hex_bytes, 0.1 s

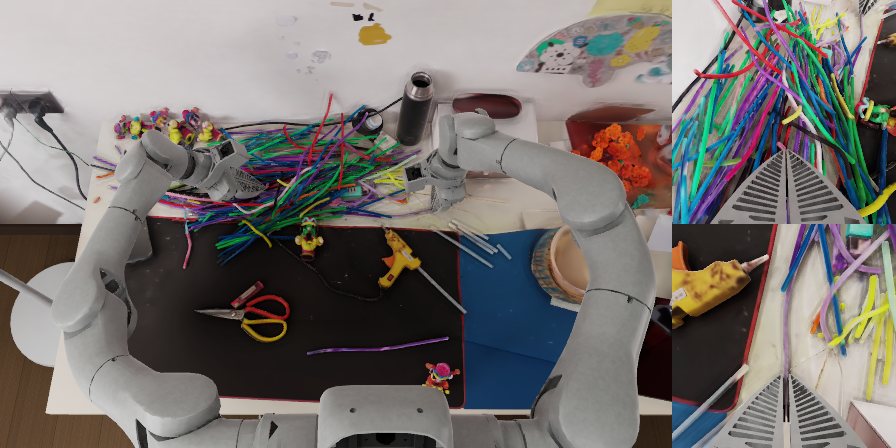R 220 1251 576, 0 100 0, -18 0 98, 3. L -196 1226 617, 49 85 21, 39 0 -92, 0. Camera 1256, -1 92 39, 100 1 0

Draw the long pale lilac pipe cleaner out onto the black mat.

7F57FD7F8800800800FFA800800800800800800FFF
